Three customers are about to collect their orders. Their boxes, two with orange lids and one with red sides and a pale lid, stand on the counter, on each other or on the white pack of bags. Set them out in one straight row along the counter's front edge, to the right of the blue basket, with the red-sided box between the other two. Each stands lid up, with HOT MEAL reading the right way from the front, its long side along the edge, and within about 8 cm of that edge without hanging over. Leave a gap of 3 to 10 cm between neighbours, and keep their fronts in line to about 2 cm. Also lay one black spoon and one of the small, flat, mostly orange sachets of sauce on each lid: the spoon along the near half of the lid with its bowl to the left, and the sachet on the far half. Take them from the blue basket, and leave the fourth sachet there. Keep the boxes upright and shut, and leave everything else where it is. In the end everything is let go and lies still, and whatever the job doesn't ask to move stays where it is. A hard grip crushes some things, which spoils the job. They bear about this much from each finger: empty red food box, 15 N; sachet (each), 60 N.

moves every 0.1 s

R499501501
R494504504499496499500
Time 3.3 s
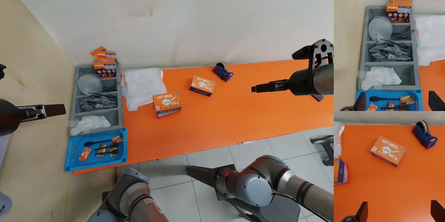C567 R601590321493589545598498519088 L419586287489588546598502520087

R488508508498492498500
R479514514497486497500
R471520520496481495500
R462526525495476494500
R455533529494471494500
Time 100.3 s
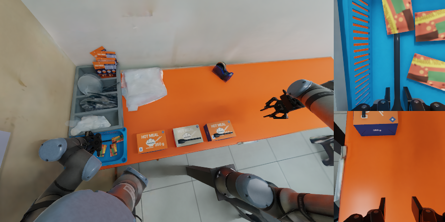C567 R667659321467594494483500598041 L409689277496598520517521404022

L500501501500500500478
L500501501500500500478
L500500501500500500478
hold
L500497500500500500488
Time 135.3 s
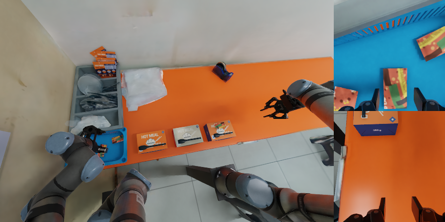C567 R667659321467594494483500598041 L419686266500600500599499487052

L499513500
L500514500
L500512500
L500509500
L500507499
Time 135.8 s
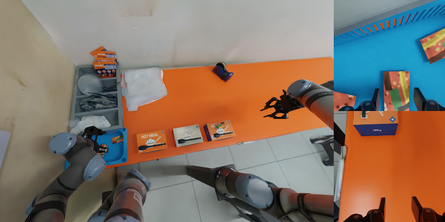C567 R667659321467594494483500598041 L419690267500600500599500487052

L500505499
L500503499
L500502499
hold
L500501500500500500477
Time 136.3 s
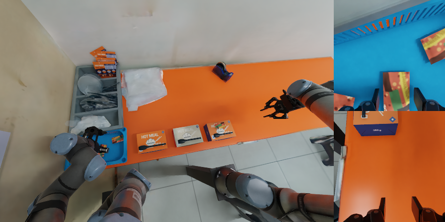C567 R667659321467594494483500598041 L419690266500600500599500487052

L500501500500500500477
L500500500500500500477
hold
L500498500500500500488
L500496500500500500495
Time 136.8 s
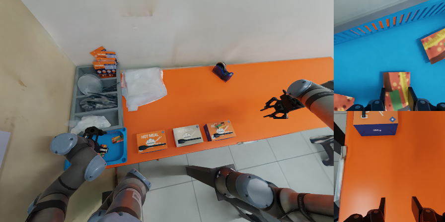C567 R667659321467594494483500598041 L419691266500600500599499487034

L500490500500500500480
L499484500500500500480
L499479501501500501480
L499476501
L499475501
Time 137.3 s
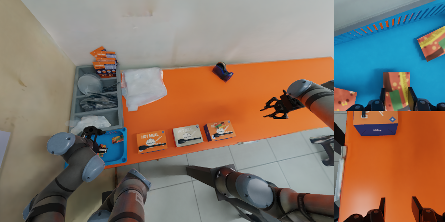C567 R667659321467594494483500598041 L419686266500600500599500487034

L499474501
L499474501
L499477501
L499477501
L499477501
